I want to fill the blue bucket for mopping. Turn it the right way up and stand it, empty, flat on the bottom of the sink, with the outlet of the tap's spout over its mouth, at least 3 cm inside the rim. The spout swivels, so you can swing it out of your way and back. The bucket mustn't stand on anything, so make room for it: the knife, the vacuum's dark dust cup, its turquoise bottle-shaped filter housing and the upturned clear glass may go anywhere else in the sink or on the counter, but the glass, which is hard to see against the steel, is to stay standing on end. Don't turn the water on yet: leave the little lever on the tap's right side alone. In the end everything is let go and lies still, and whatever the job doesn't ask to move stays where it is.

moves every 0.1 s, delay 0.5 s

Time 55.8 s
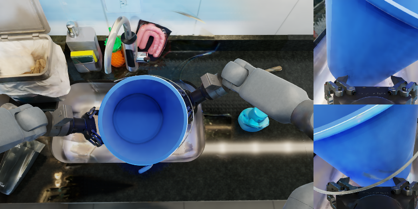C566 R510720337429567479470498595098e596619285 L462720323566572519527500404098e393589263

R485500498497497499500 L508495505499499496500
R485501497496497498500 L509495505498499495500
R484502497496497498500 L508496505498499496500
R485502497496497498500 L508494506499499496500
R486503497496497497500 L509493506498498496500
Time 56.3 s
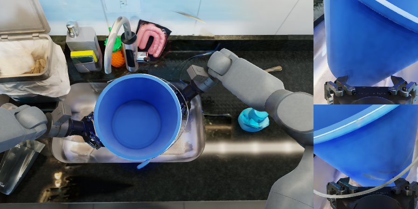C566 R507725338438571467464512593098e584623292 L460725321567573513533487407098e392593266

R486503496496498498500 L508494507499498496500
R487502496497498499500 L508492509500499496500
R488501496 L509491510501499496500
R488500496498499500500 L509490510502499497500
R489500494 L510490509502500497500
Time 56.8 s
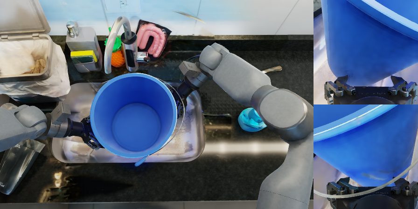C566 R506726338445573460461520590098e577626296 L459728319568572509535478409098e392596268

R489500494 L510489510502500497500
R490500494 L510489510503500497500
R490500494 L510489510503500497500
R490500494 L510489510503500497500
R490500494 L510489510503500497500
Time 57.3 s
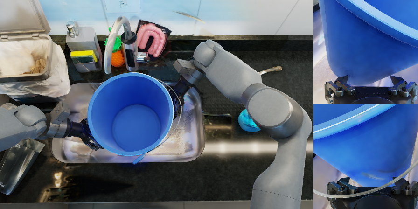C566 R504727339449574457461524589097e572628297 L458729318569572507536474410097e391597268

R490500494 L510489510503500497500
R490500494 L510489510503500497500
R488500493499499503500 L508490509503500498500
R486501493498499504500 L506490507503500499500
R483502491498499505500 L503492504502500501500
R481503490498500506500 L500494502502501502500
R480504490498500507500 L498496502501501502500
R480504490498500507500 L498497500501501502500
R483502493498499506500 L500498502501501502500
R486501495499499505500 L501499502
